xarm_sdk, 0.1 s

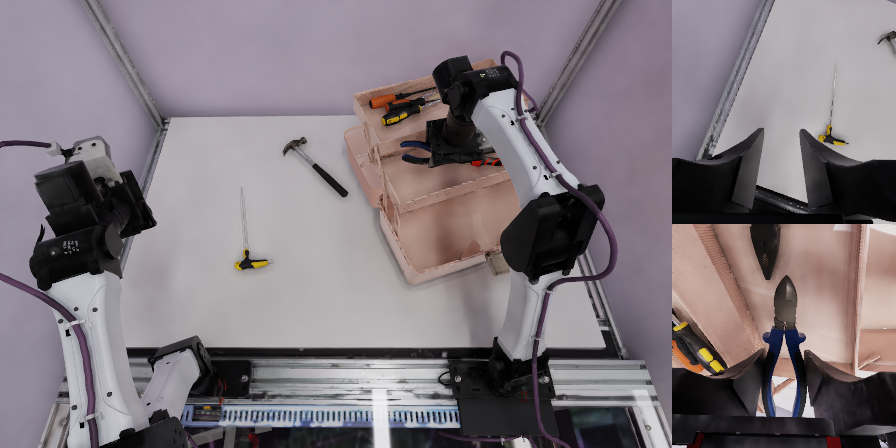R 434 -185 209, 31 -12 -94, -95 -8 -30, 45. L 245 393 277, 77 26 -58, 33 -94 3, 41. Camera -126 11 858, 51 2 -86, 1 -100 -2
right.set_servo_cartesian([434.1, -185.1, 209.5, -162.1, -8.1, -87.5])
right.set_gripper_position(418)
left.set_servo_cartesian([244.8, 393.1, 277.0, 177.5, -54.6, 21.5])
left.set_gripper_position(378)

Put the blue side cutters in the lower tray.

right.set_servo_cartesian([428.6, -200.5, 207.3, -163.7, -11.5, -89.1])
right.set_gripper_position(0)
left.set_servo_cartesian([237.7, 395.1, 267.6, 179.6, -51.9, 20.4])
left.set_gripper_position(371)
